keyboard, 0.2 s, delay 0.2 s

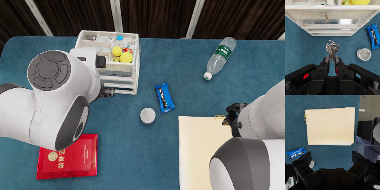R 211 537 84, -1 100 -1, 0 -1 -100, 85. L -142 622 245, 3 97 26, 100 -1 -8, 10. Camera 858, -1 93 36, 100 1 0

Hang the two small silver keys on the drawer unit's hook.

L> a1 f1 w1 x10
